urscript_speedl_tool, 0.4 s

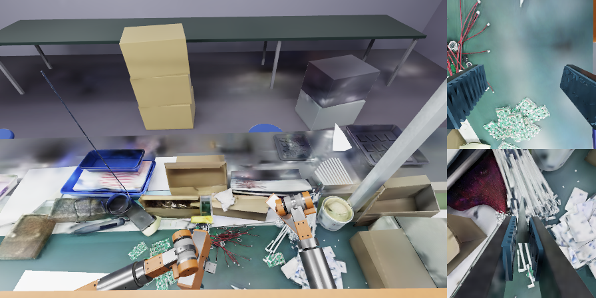R 262 794 371, 37 89 29, 61 1 -79, 11. L -72 820 197, 11 99 -3, -22 0 -98, 71. Base. Camera 954, 0 73 69, 100 0 0

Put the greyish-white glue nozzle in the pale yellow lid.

speedl(in_tool([0.233, 0.110, 0.087, 0.09, 0.04, -0.22]), a=5) # right
rq_move(255) # right
speedl(in_tool([0.265, 0.026, 0.038, -0.06, 0.02, 0.54]), a=5) # left
rq_move(51) # left
set_base([0.000, 0.000, 0.000])
